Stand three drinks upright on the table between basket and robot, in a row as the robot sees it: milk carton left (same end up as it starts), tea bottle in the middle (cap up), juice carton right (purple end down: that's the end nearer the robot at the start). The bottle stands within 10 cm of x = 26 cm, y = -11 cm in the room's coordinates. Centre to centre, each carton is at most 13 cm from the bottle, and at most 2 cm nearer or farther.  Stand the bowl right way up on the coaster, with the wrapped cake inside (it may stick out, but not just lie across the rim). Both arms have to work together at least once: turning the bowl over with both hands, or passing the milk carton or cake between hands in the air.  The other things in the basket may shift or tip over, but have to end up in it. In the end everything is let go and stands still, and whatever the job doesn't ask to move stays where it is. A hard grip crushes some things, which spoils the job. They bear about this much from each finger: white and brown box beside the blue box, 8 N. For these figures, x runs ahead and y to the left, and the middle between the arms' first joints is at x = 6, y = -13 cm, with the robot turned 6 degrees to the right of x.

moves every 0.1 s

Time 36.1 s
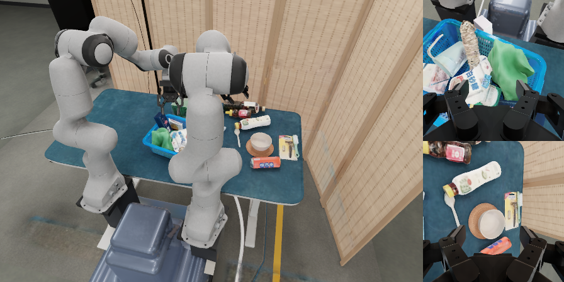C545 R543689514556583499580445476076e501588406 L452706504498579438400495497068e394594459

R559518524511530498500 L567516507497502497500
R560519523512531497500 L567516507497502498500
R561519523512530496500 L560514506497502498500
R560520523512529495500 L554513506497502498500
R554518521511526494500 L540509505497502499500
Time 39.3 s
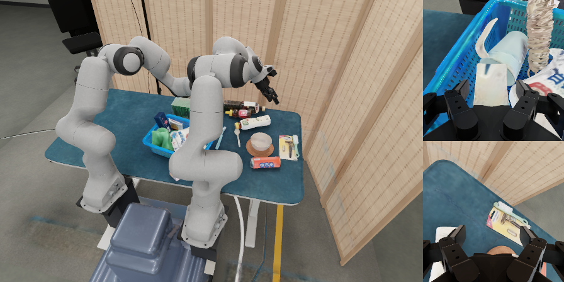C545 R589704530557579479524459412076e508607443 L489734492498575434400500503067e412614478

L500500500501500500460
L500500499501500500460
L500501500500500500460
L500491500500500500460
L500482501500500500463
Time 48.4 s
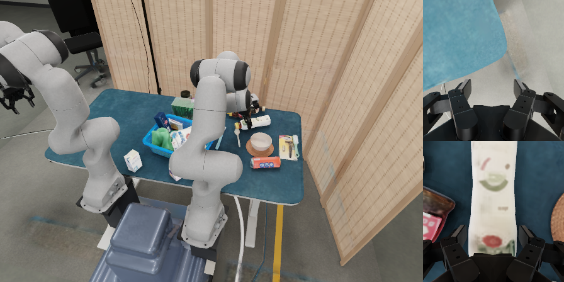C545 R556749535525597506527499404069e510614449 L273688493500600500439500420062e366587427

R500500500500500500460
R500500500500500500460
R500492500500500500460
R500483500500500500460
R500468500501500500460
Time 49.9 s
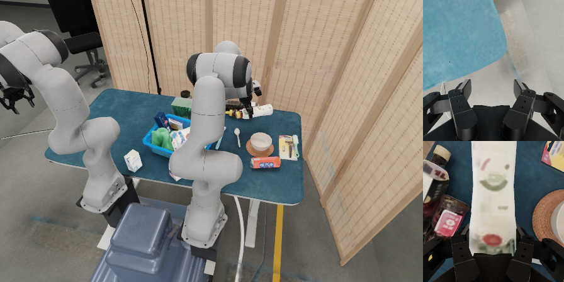C545 R557728535525597507527500404055e508603437 L273688493500600500439500420062e366587427

hold
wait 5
R490487487495495498490
R481473474491489495490
R469457462488485494490
R467454458486483494490
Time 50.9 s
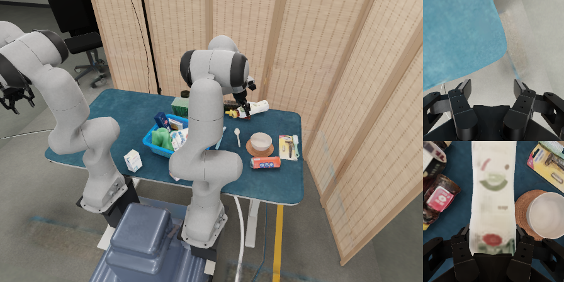C545 R548715523531595498543485411055e504596426 L273688493500600500439500420062e366587427

R468456456484484494490
R468456458484483494490
R466455458484483495490
R466455457484484496490
R466457458482483497490
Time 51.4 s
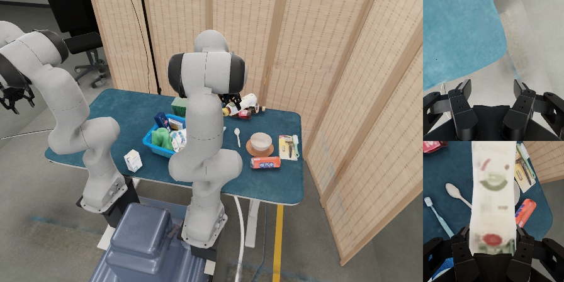C545 R530691501543589482565456438055e499587403 L273688493500600500439500420062e366587427

R464458459481483498490
R458463459479483498490
R454466458478482499490
R448474460476482500490
R446477462475483501490
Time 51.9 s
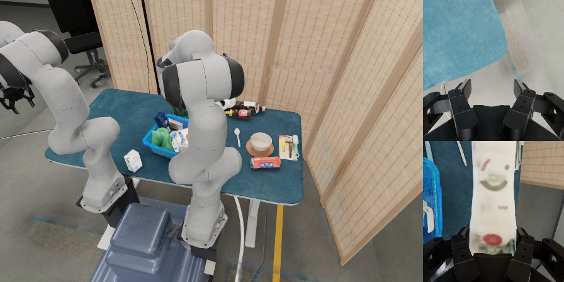C545 R507674478555576465577438485055e496586392 L273688493500600500439500420062e366587427

R442486466473483501490
R439491468472483502490
R436501472471485503490
R436504474470486504490
R435511478470488505490
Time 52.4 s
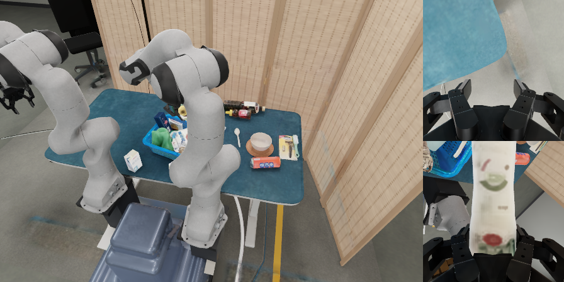C545 R475673461565556449576449540056e487589404 L273688493500600500439500420062e366587427

R434515480471489505490
R434519481472490505490
R435519482472491505490
R438526484472493506490
R442532486473495506490
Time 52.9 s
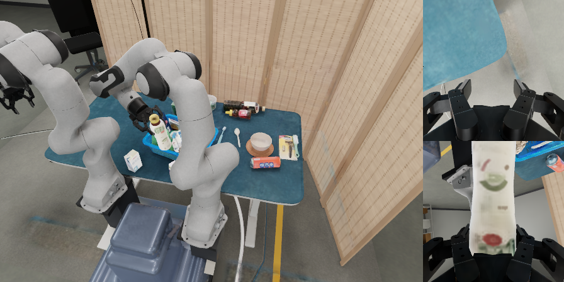C545 R442685451571535439569485571056e469602427 L273688493500600500439500420062e366587427

R457546489480497504490
R469554492486498502490
R485553496493499502490e486534527
R493548498496501501490e492528522
R499535500
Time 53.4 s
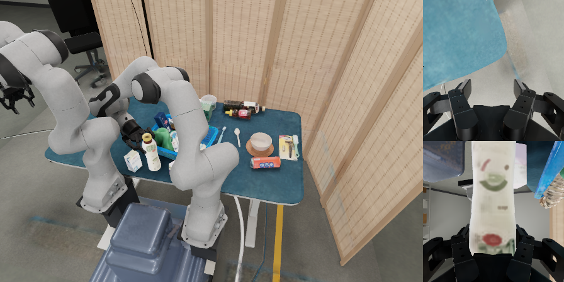C545 R432712449571527435567500574056e458620442 L273688493500600500439500420062e366587427

R499527499
R497519498
R498515498
R499507499
R499502499
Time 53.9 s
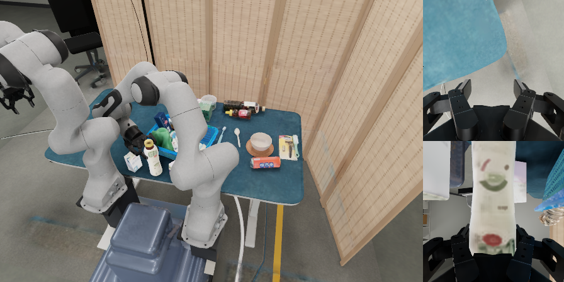C545 R432720449571526435567500574056e456625444 L273688493500600500439500420062e366587427

R499500498
R499500498
R499500498
R499500498
R499501498
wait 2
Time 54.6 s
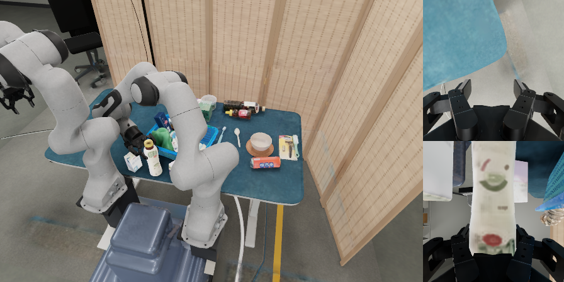C545 R431720448571526435567501574056e456625444 L273688493500600500439500420062e366587427

hold
hold
R500500500500500500527
R500500500500500500527
R500500500500500500527
R500501501501500500521
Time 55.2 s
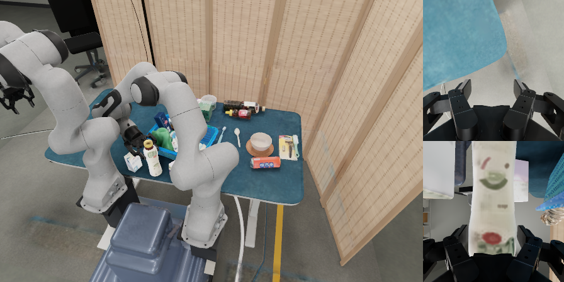C545 R431720448571525435567501574073e456625444 L273688493500600500439500420062e366587427

R488495514503500500513
R475488527505501500505
R477476535515507498500
R489473532524512496500
R507473521527516497500
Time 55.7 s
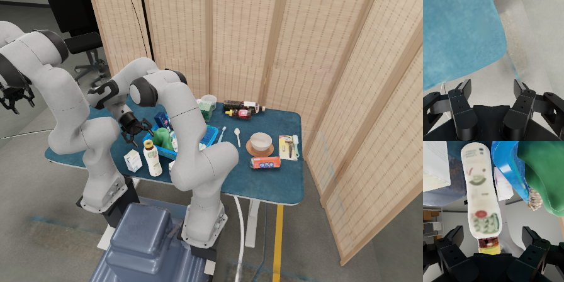C545 R424710462564541435576479562082e457622442 L273688493500600500439500420062e366587427

R514477511528518497500
R518487506526519497500
R517490508525520497500
R514492512524522497500
R513493513524522498500
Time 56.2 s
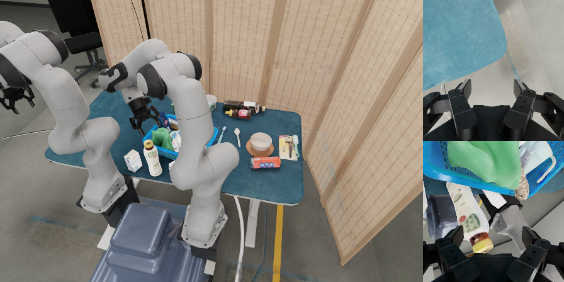C545 R431702469544568441588454513082e470602429 L273688493500600500439500420062e366587427

R512498514523523498500
R511501514522524498500
R510503516520525499500
R510503517519525499500
R510503518519526499500
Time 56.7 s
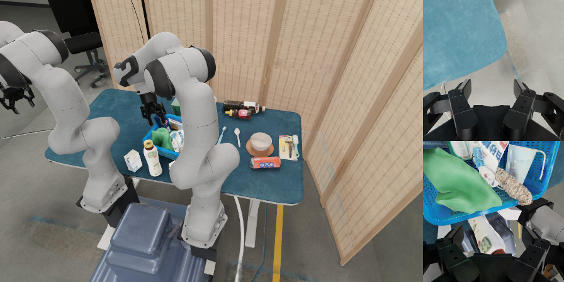C545 R436701479522587457578457455082e481593416 L273688493500600500439500420062e366587427

R510503518518527500500
R511503519517528501500
R511502521517528502500
R510504522516528502500
R510506521516528503500
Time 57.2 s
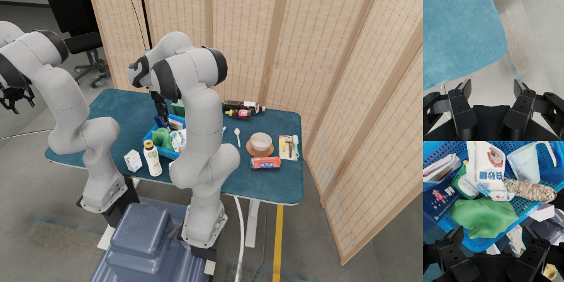C545 R441702491503598479542480411082e488588407 L273688493500600500439500420062e366587427

R513509522515528504500
R514511522515529504500
R514513522513529506500
R513514522513528507500
R514515522512528508500
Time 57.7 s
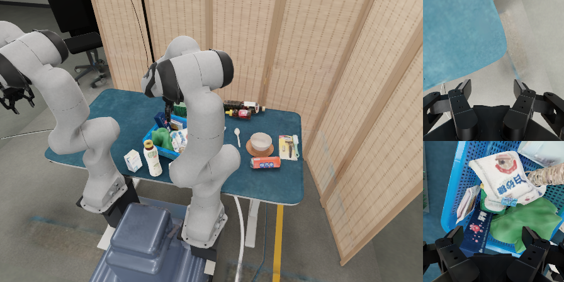C545 R449707504488599507489506401082e491587404 L273688493500600500439500420062e366587427

R514515521512528509500
R511514519510524509500
R511514517509520509500
R508511514507517508500
R507510512506514507500
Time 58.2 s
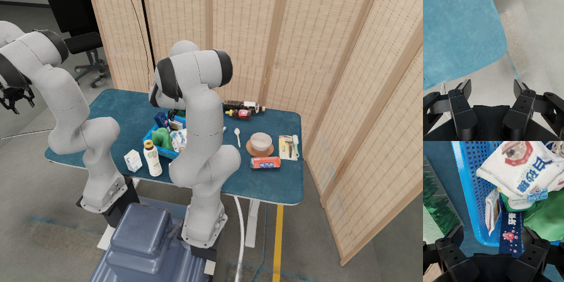C545 R455713514480594529449516416082e491588407 L273688493500600500439500420062e366587427

R503506505503506503500
R500502501
hold
hold
hold
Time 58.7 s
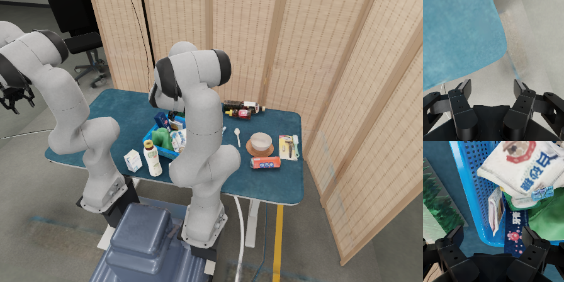C545 R455714515479593532446516417082e490589409 L273688493500600500439500420062e366587427

hold
R499505501500500500460
R498508502500500500460
R497511504501500500460
R497511505501500500460
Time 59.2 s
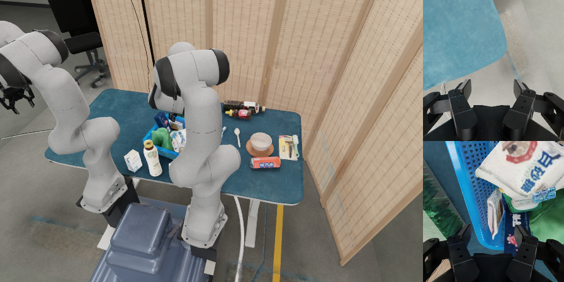C545 R454717515480593532446516417058e488590412 L273688493500600500439500420062e366587427

R496513504501499500469
R496515505501499500477
R496522506501500500486
R497528507501500500495
R498524506
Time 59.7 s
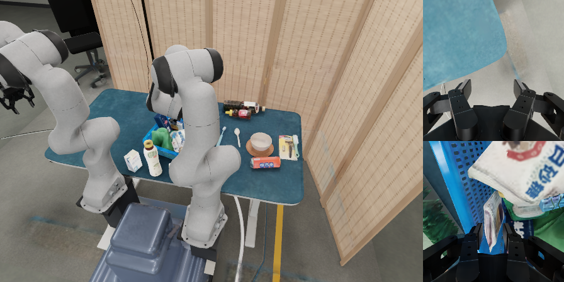C545 R453728517480593532447517417030e485593420 L273688493500600500439500420062e366587427

R500517505
R500510503
R500511502
R499510500
R498507498
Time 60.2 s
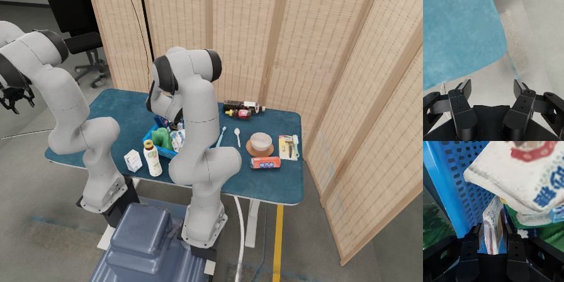C545 R453733518480592533447517417031e484596426 L273688493500600500439500420062e366587427

R497504495
R498502496
R499502497
hold
hold
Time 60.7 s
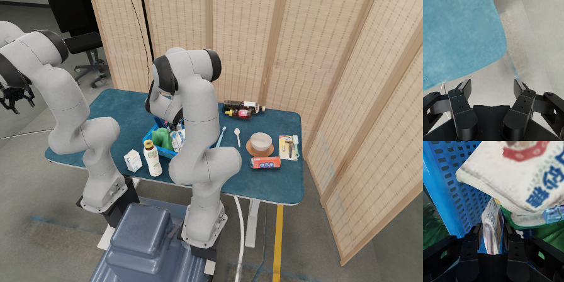C545 R452733516479592533447517417031e484596426 L273688493500600500439500420062e366587427

hold
R501501500500500500490
R501501500500500500490
R500501500500500500492
hold
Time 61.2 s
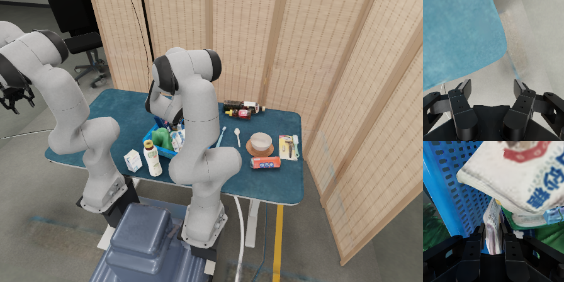C545 R452733516479592533447518417021e484596425 L273688493500600500439500420062e366587427

R500492500
R500484500
R500469499
R502461497
R505453496
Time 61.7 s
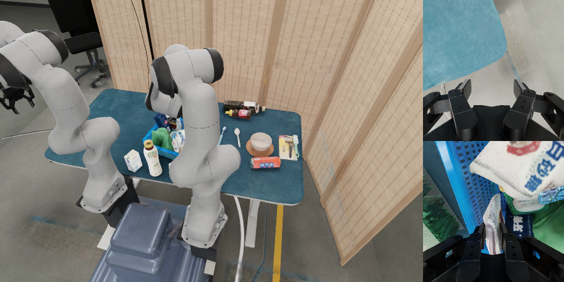C545 R452721517479592533447518417021e486592416 L273688493500600500439500420062e366587427

R507449495
R507452495
R506458495
R504479497
R502494499
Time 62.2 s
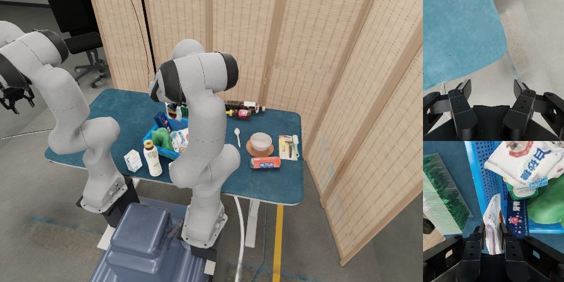C545 R454702515479592533447517417021e494587400 L273688493500600500439500420062e366587427

R501502500
hold
R500498501
R501498500
hold
hold
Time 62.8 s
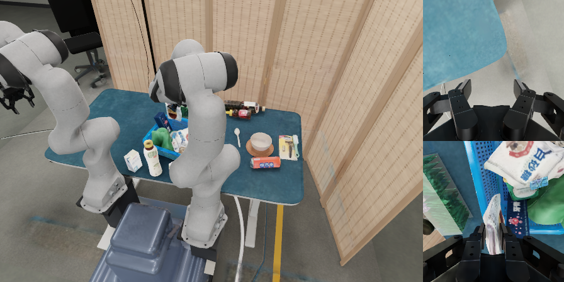C545 R454702515479592533447518417021e494587400 L273688493500600500439500420062e366587427

hold
hold
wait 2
R517495503
R534489507
R553483510499501501500
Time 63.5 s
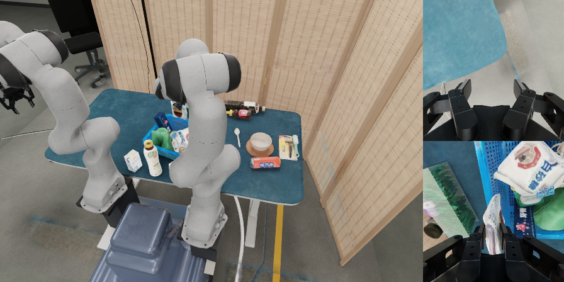C545 R465699517480592533446518418021e496586398 L273688493500600500439500420062e366587427

R555482510499502501500
R556484509499502501500
R557486508
R559489505498502502500
R560490503498503502500
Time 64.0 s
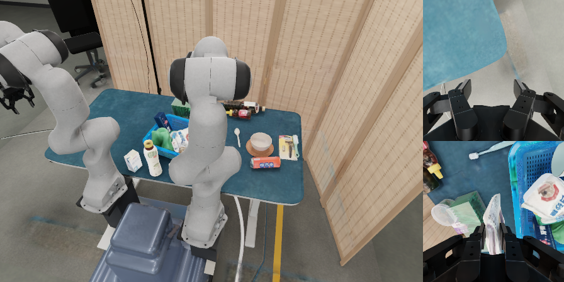C545 R496692520480593532441515420021e502586394 L273688493500600500439500420062e366587427

R559495498498502502500
R559498496499503502500
R559503491498504503500
R559506489498504502500
R556511486498504502500
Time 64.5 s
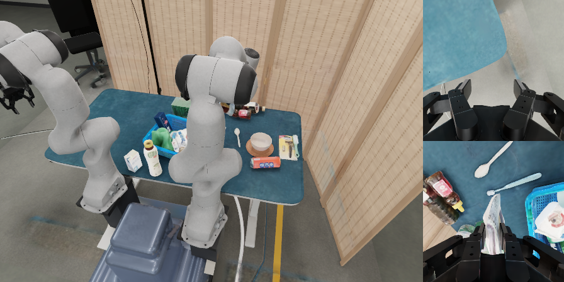C545 R529693515479593530435510425021e506586395 L273688493500600500439500420062e366587427

R555514484498505502500
R553518479497505503500
R552519478497506503500
R549522475498506503500
R547525473498506502500
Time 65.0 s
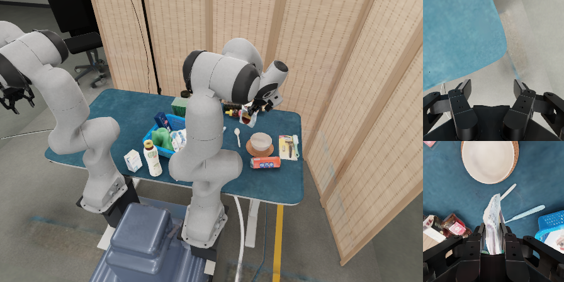C545 R557703502479594527426503433021e509588401 L273688493500600500439500420062e366587427

R543531474497505502500
R540535477497505502500
R530539485499504502500
R522541490500502501500
R511534497
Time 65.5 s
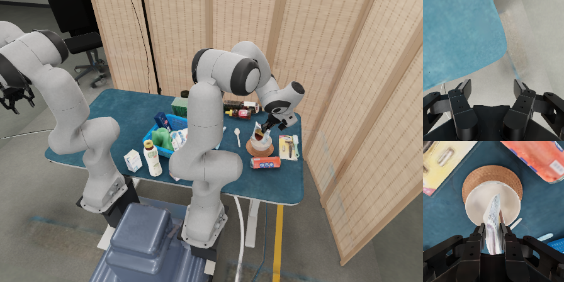C545 R573722490478594525421498438021e512592416 L273688493500600500439500420062e366587427

R507528501
R503519503
R503516502
R502508502
R502502503
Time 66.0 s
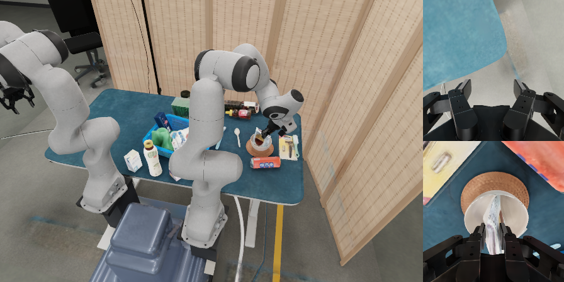C545 R574730491478594525421498438021e513596424 L273688493500600500439500420062e366587427

hold
hold
hold
hold
hold
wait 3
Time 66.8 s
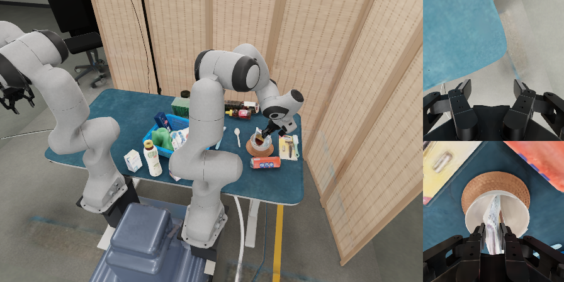C545 R574730491478594526421498438021e513596424 L273688493500600500439500420062e366587427

hold
hold
R499500500500501500529
R500500500500501500529
R499500499499500500527
R499500499499500500519
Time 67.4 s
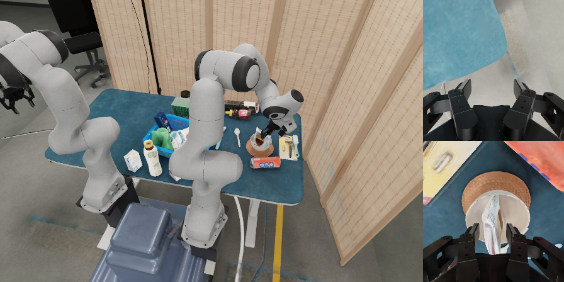C545 R574730491478594526421498439043e513595423 L273688493500600500439500420062e366587427

R500481502499500500511
R501462506
R503442516
R504441522
R506452527
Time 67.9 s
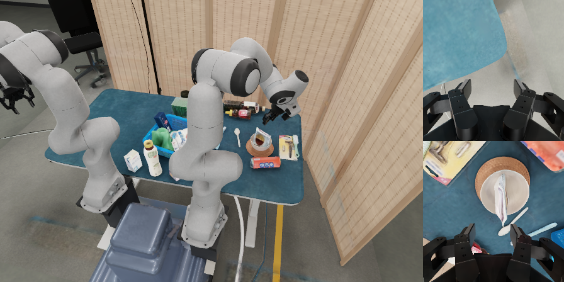C545 R576707499478594526421499439050e512591414 L273688493500600500439500420062e366587427

R506461528
R506470522
R506475518
R502488508
R501498502
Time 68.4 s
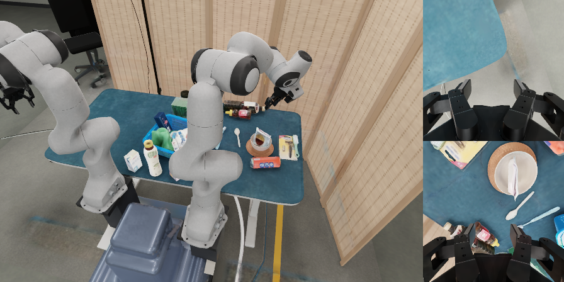C545 R578695509478594525421498439050e511592415 L273688493500600500439500420062e366587427

R500503498
hold
hold
hold
hold
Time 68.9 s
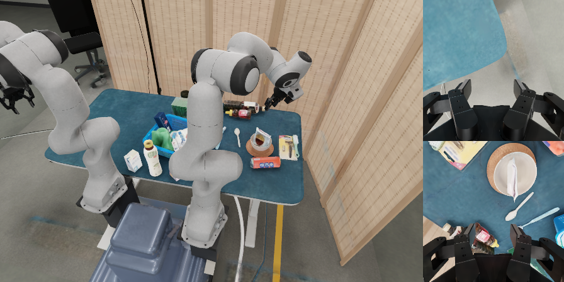C545 R578695508478594525421498439050e511592415 L273688493500600500439500420062e366587427

hold
hold
hold
hold
hold
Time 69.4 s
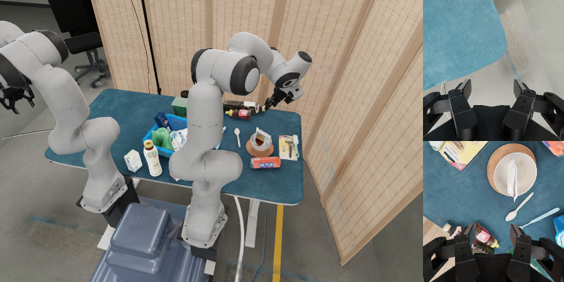C545 R578695508478594525421498439050e511592415 L273688493500600500439500420062e366587427

hold
hold
hold
hold
hold
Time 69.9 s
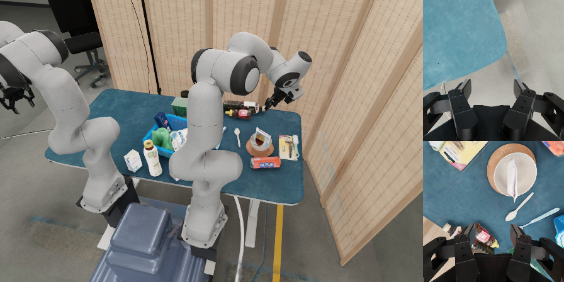C545 R578695508478594525421498439050e511592415 L273688493500600500439500420062e366587427

done
